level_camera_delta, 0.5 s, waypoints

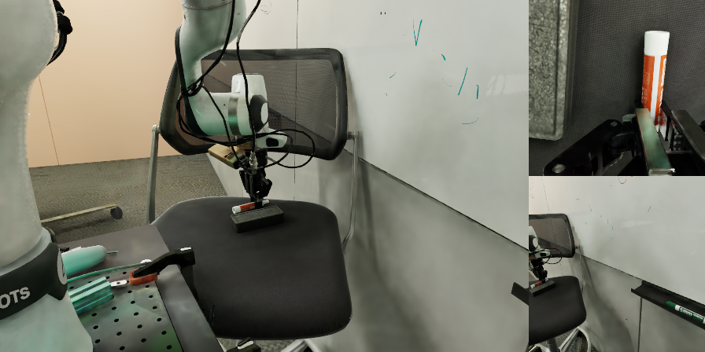R -22 419 880, 5 100 1, -54 1 84, 18. Camera 347, 0 36 93, 100 0 0

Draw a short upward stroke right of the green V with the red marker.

R498502499501500500520
